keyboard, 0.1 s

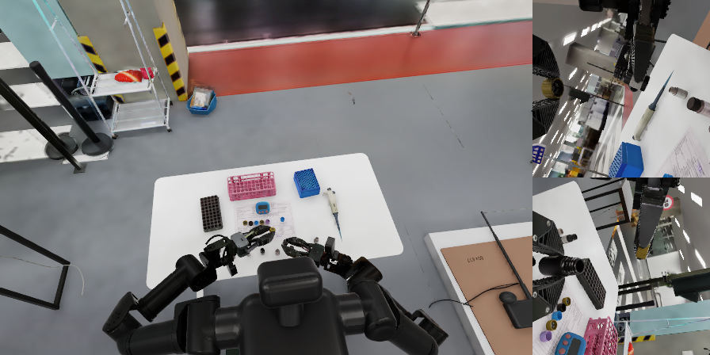R 45 1210 441, -90 13 41, 43 21 88, 22. L -10 1114 462, 85 20 48, -52 36 78, 22. Camera 1366, -2 84 54, 100 3 0

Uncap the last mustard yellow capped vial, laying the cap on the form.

R> d11 f11 w2 e2 l2 x13 L> r1 k8 q2 l5 x15
